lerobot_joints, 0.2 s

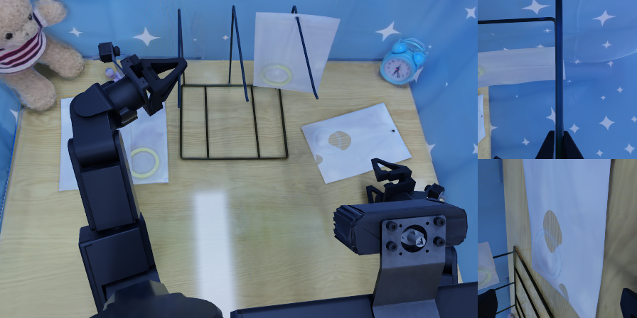R joints 22 1 -13 -124 -81 -40 26, 308 -248 63, 86 12 -49, -48 -11 -87, 79. L joints 18 -11 11 106 99 31 -66, 465 168 276, 53 -85 5, -9 0 100, 5. Camera 45 158 810, 40 -13 -91, -11 -99 9
{"right_j1.pos": 22.2, "right_j2.pos": 0.5, "right_j3.pos": -13.1, "right_j4.pos": -124.4, "right_j5.pos": -81.2, "right_j6.pos": -39.5, "right_j7.pos": 25.6, "right_grip.pos": 79, "left_j1.pos": 18.1, "left_j2.pos": -10.9, "left_j3.pos": 11.1, "left_j4.pos": 106.2, "left_j5.pos": 99.4, "left_j6.pos": 30.8, "left_j7.pos": -66.4, "left_grip.pos": 5}

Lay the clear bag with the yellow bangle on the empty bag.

{"right_j1.pos": 22.3, "right_j2.pos": 1.7, "right_j3.pos": -13.3, "right_j4.pos": -124.1, "right_j5.pos": -81.7, "right_j6.pos": -37.7, "right_j7.pos": 27.2, "right_grip.pos": 80, "left_j1.pos": 17.8, "left_j2.pos": -11.0, "left_j3.pos": 11.0, "left_j4.pos": 106.0, "left_j5.pos": 99.3, "left_j6.pos": 31.3, "left_j7.pos": -66.4, "left_grip.pos": 0}
